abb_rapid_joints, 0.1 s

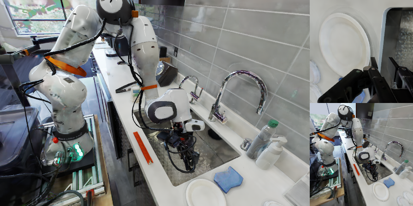R joints 32 40 -54 -143 0 179 -16, 434 -307 220, 2 -54 -84, -5 84 -54, 24. Camera 127 -585 811, 34 75 -57, 92 -38 5
MoveAbsJ [32.5,39.8,-54.5,-142.8,-0.1,178.5,-15.6], vmax, fine, tool0;
g_MoveTo 24.4;

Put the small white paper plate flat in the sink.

MoveAbsJ [29.8,41.9,-53.7,-141.1,0.0,180.0,-15.6], vmax, fine, tool0;
g_MoveTo 24.0;
